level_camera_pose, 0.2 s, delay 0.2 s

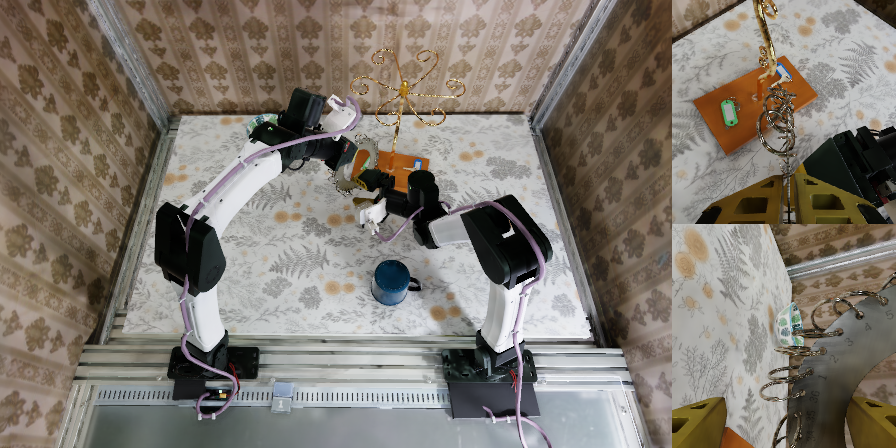R 36 838 572, -85 21 49, -5 -95 32, 59. L 21 718 598, 64 65 41, 65 -17 -74, 2. Camera 966, -2 87 49, 100 2 0
R509710393415521549495405532059 L505679399564565541565483426002

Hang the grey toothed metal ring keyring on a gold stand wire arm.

R519704389416517551497404527060 L504680399563566541567481428000
